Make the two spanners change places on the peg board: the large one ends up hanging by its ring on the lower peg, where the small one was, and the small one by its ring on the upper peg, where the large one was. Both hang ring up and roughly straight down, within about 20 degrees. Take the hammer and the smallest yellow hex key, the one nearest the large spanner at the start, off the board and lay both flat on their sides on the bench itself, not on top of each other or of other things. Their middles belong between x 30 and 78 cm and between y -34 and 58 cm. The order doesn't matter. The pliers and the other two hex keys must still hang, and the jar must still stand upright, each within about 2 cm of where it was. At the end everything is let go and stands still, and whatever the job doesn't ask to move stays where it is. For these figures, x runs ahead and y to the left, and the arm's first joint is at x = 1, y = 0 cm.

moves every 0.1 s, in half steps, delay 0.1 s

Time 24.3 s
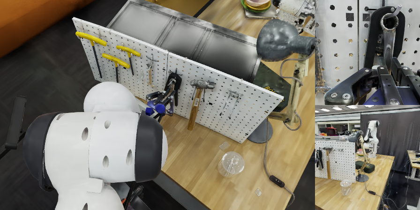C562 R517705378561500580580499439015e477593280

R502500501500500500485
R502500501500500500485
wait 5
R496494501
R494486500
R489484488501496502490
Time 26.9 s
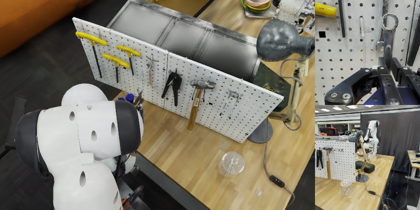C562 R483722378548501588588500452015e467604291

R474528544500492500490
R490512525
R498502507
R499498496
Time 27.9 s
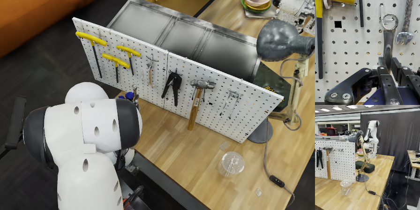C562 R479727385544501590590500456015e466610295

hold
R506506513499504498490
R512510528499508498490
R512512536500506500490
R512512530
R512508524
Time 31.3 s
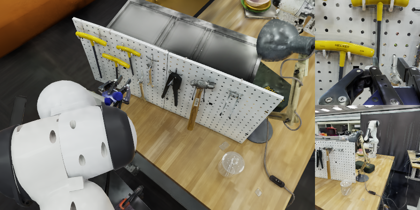C562 R469698389544500590590496456034e465592278

R493448504
R496482499
R498496499
hold
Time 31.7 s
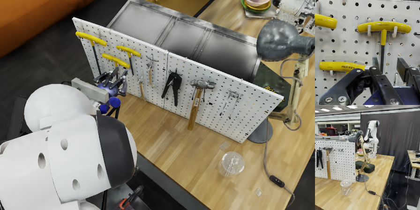C562 R467688390543501590590496457034e466587271

hold
hold
hold
hold
R514502523499500498500
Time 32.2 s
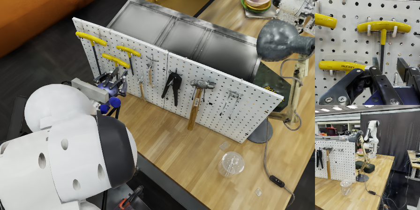C562 R468688390544501590590495457034e466587272

R527504547
R533508562
R525508555
R516502545
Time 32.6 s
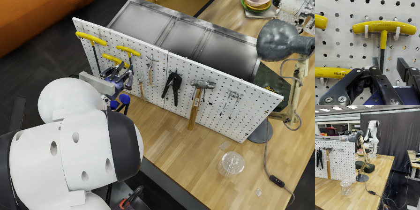C562 R473689399544501590590495456034e468590275

R517500541
R511502526499500498466
R503502512499498498466
R497502503500498500469
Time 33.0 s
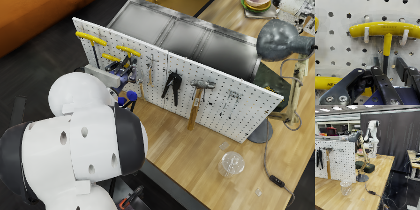C562 R476689405544501590590494456026e470592279

R501498504500500500479
R503500503500500500488
R501500502500500500493
R501500502500500500493
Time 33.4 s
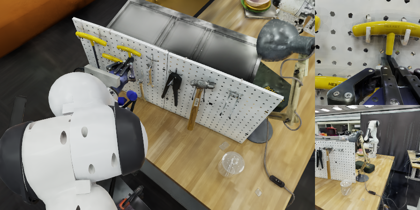C562 R476690405543501590590494457006e470592279

R501500502500500500493
R501486502
R501474502
R495470489
R491478475
R483492461
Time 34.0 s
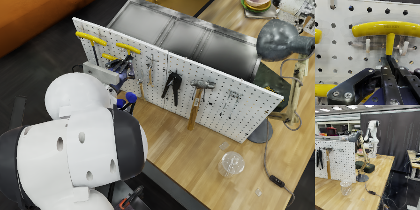C562 R475685405543501590590494457007e469590276

R478494456
R475498445
R474500439
R474500439
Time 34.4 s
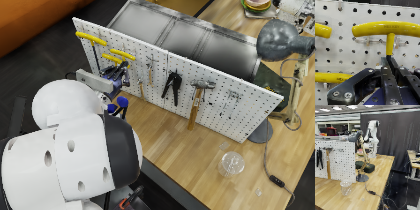C562 R470685395543501590590494457007e468587271

R475502443
R487500468
R497498488
R505496503
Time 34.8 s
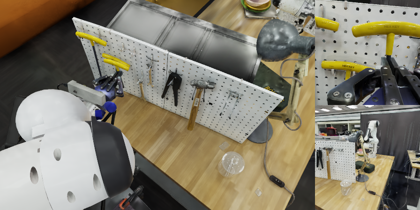C562 R466686386543501590590494457007e466585267

hold
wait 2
R509520481498510515493
R519542462494522533493
R526564441487534547493
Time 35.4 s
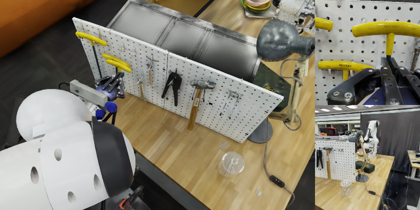C562 R468689384548506588588501452007e466585267

R529572437486538555493
R526576448484540558493
R517574462486540555493
R503574481486540557493
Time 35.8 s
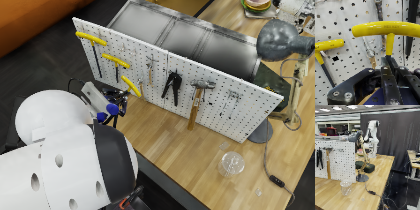C562 R474704372562537570565527429007e467584266

R497576490484540558493
R492576502484540558493
R486574508484540558493
R481574513484540558493
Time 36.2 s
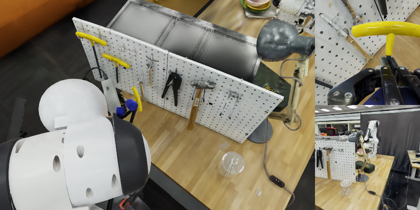C562 R473720370556569546525539411007e472587271

R483574513484540558493
R483574513484538558493
R480574511484538558493
R481574513485534554493
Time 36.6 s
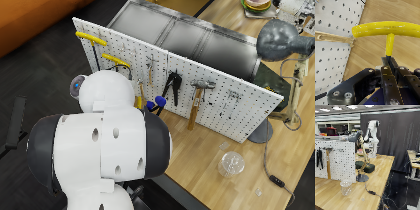C562 R470736372531592524481530407007e481595281

R481576515486530549493
R487576514491518529493
R495570512495508514493
R494556510
